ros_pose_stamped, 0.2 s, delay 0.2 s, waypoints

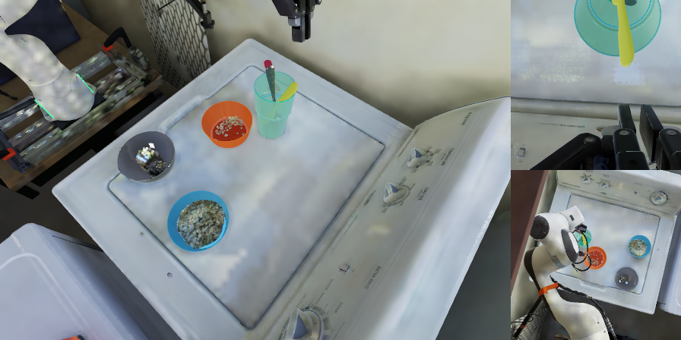R 664 302 267, 31 -18 -93, 5 98 -17, 12. Camera 868 -42 544, -30 34 -89, 75 66 -1
pose: {position: {x: 0.6639, y: 0.3016, z: 0.2672}, orientation: {x: 0.010, y: 0.983, z: -0.088, w: 0.159}}
gripper: {position: 0.0121}

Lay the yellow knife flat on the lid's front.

pose: {position: {x: 0.6652, y: 0.3009, z: 0.2289}, orientation: {x: 0.045, y: 0.980, z: -0.117, w: 0.154}}
gripper: {position: 0.0260}
